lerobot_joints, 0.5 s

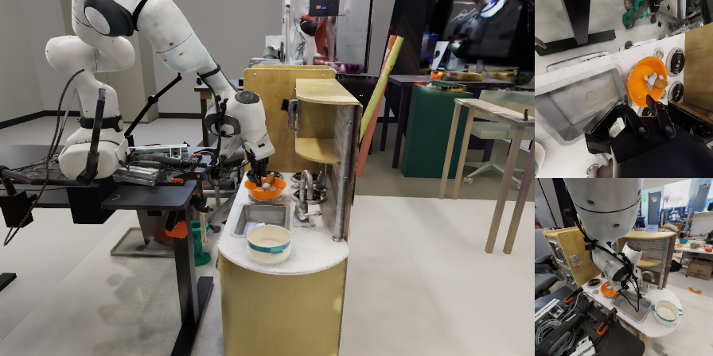R joints -52 54 40 -125 -21 163 12, 536 20 112, 7 44 -90, 25 86 44, 45. Camera 664 -1162 564, -8 93 -35, 100 9 0
{"j1.pos": -52.4, "j2.pos": 53.6, "j3.pos": 39.9, "j4.pos": -124.8, "j5.pos": -21.5, "j6.pos": 162.7, "j7.pos": 11.7, "grip.pos": 51}

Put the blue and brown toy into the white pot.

{"j1.pos": -50.8, "j2.pos": 49.7, "j3.pos": 41.4, "j4.pos": -131.6, "j5.pos": -10.0, "j6.pos": 171.3, "j7.pos": 30.0, "grip.pos": 50}
